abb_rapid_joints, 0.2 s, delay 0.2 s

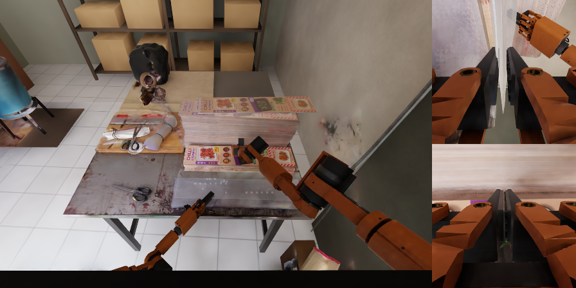R joints 160 -110 -146 7 15 24 46, 776 -119 70, 76 -3 -65, -4 -100 0, 1. L joints -89 -92 144 -46 -21 -44 -73, 503 25 46, 77 -63 -1, 1 -1 100, 7. Torso joints 126. Base. Camera 57 2 870, 68 0 -74, 0 -100 0
T_ROB_R: MoveAbsJ [160.2,-110.3,-146.3,6.9,14.8,23.5,45.8], vmax, fine, tool0;
T_ROB_R: g_MoveTo 1.0;
T_ROB_L: MoveAbsJ [-89.2,-91.8,143.9,-46.4,-21.1,-44.3,-72.6], vmax, fine, tool0;
T_ROB_L: g_MoveTo 7.3;
Set_torso [125.8];
Set_base [0.0,0.0,0.0];

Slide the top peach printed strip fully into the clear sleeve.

T_ROB_R: MoveAbsJ [153.2,-102.0,-143.1,-17.6,6.5,36.8,49.6], vmax, fine, tool0;
T_ROB_R: g_MoveTo 1.7;
T_ROB_L: MoveAbsJ [-88.7,-91.4,143.6,-48.1,-20.9,-42.8,-72.0], vmax, fine, tool0;
T_ROB_L: g_MoveTo 0.0;
Set_torso [123.0];
Set_base [0.0,0.1,0.2];
